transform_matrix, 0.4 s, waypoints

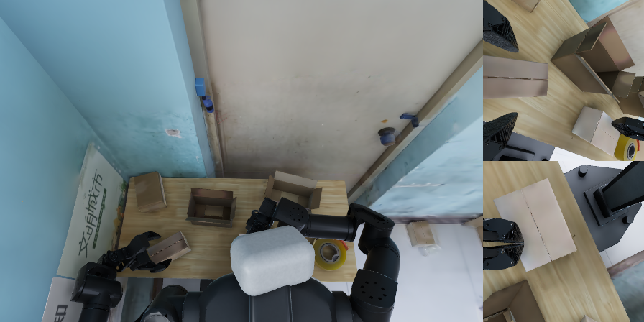R 266 18 109, -11 15 -98, 45 89 9, 0. L 225 346 117, 34 -56 -75, -86 -51 -1, 92. Camera 20 49 1310, 43 1 -90, 0 -100 -1
right matrix: -0.888 0.446 -0.111 0.266 0.429 0.891 0.150 0.018 0.166 0.086 -0.982 0.109; gripper: 0.000
left matrix: 0.382 -0.860 0.339 0.225 -0.650 -0.510 -0.563 0.346 0.657 -0.005 -0.754 0.117; gripper: 0.092

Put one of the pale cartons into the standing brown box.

right matrix: -0.888 0.447 -0.112 0.266 0.429 0.891 0.150 0.019 0.167 0.086 -0.982 0.101
left matrix: 0.382 -0.860 0.339 0.225 -0.650 -0.511 -0.563 0.346 0.658 -0.006 -0.753 0.117
